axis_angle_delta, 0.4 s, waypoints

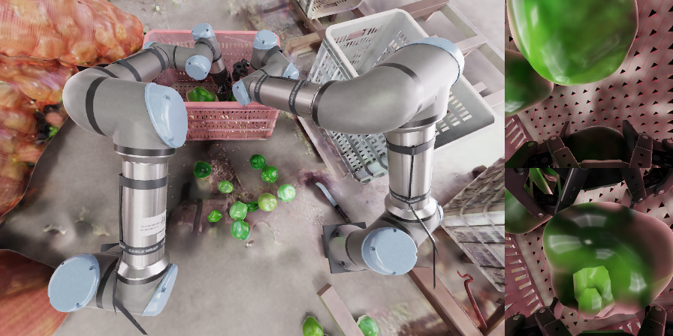R 648 -82 94, -8 12 -99, 90 -42 -12, 87. L 695 13 70, -19 -25 -95, 95 -27 -12, 74. Camera 70 4 905, 31 -8 -95, -8 -99 6

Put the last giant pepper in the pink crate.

right position: -0.4 -0.8 -1.6; rotation: 0.90 -0.25 0.36 0.4; gripper: 8.7
left position: 0.3 0.6 -2.1; rotation: -0.87 0.09 -0.49 0.1; gripper: 8.4
